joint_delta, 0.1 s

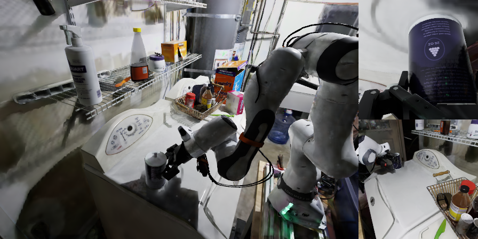R joints 26 8 -3 -154 -2 208 2, 524 232 75, 65 30 -70, -41 91 1, 84. Camera 260 658 619, 34 -78 -52, -90 -43 5

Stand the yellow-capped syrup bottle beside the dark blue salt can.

R502495500500503503498500
